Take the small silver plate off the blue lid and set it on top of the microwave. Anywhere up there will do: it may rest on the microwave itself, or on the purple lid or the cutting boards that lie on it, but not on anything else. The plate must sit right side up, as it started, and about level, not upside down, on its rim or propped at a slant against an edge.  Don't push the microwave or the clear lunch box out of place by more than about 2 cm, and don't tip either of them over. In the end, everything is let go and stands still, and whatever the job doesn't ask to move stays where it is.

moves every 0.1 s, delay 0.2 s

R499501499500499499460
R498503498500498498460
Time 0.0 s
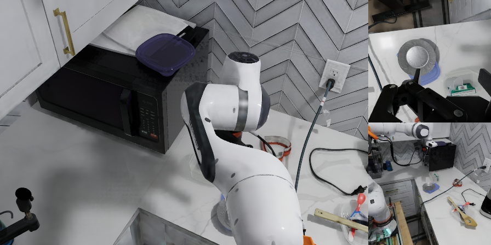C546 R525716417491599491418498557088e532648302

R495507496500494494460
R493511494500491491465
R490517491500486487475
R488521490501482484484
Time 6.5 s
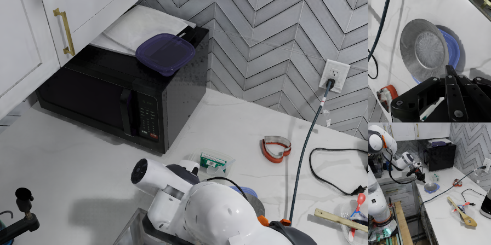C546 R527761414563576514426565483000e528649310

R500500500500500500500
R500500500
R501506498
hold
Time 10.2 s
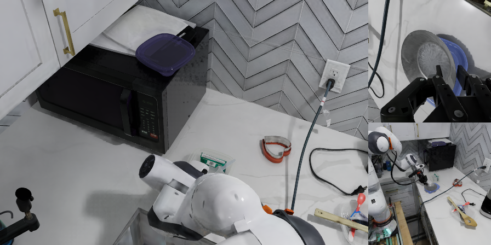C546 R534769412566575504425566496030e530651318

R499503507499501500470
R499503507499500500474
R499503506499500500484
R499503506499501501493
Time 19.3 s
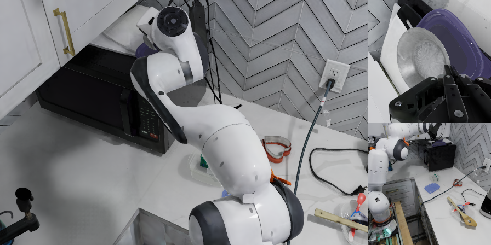C546 R487678500493572569508570429005e529665345

R502499500
hold
hold
hold
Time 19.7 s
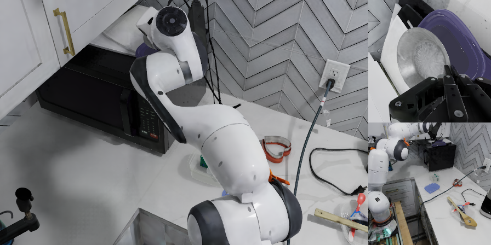C546 R487678500494572570508570429005e529665346

hold
hold
R499501500
R497502501
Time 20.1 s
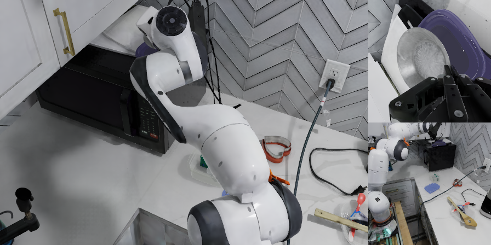C546 R487678500494572570507570429005e529665346

R495506503
R493510505
R493515506
R495517506
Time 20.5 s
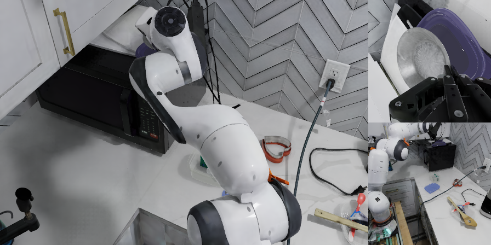C546 R486679500494572569507570429005e529665346

R497514505
R498510504
R499505503
R499502502
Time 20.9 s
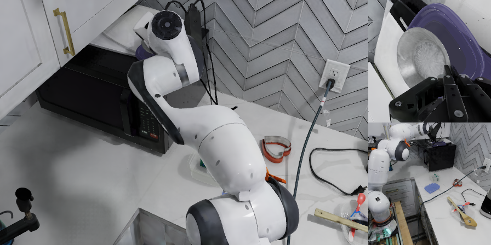C546 R485684501495573568507568427005e528667347

R499501502502500501516
R499501502502500501516
R499501501502500501515
R500502500501500500505
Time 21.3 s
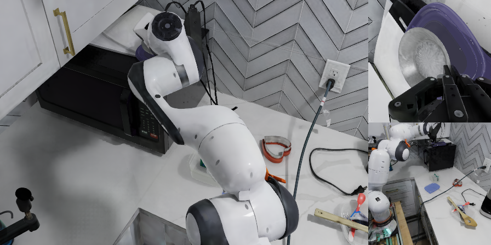C546 R485684502494573568507569428011e528667348

R501502498
R501501497
R501499497
R501498497
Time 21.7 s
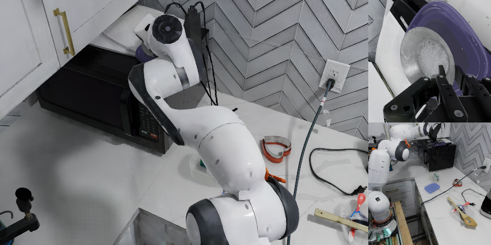C546 R484685502494572569506570429021e528667348

R501499498
R501500498
hold
R501498497
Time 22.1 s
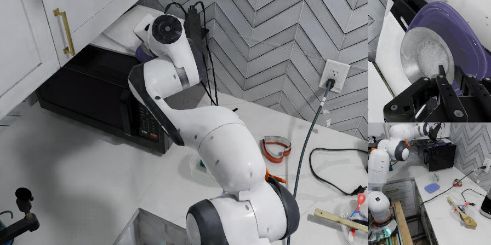C546 R485684502494572570506570429021e528666347

R501496495
R502489489
R502483483
R503474473
